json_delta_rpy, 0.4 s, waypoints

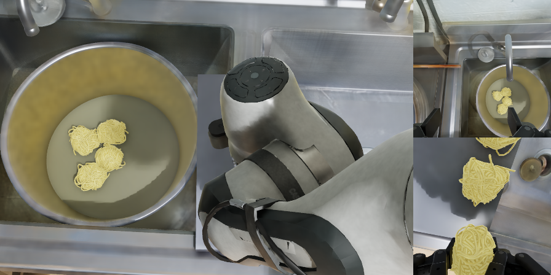R 195 -114 76, -15 -16 -98, 31 -94 11, 49. L 350 355 385, 46 0 -89, -3 -100 -2, 90. Camera -39 -14 950, 38 1 -92, 3 -100 0

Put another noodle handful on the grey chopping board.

{"right": {"position": {"x": -1.0, "y": 1.5, "z": -24.0}, "rotation": {"roll": 2.9, "pitch": 0.1, "yaw": -0.9}, "grip": 0.11}}
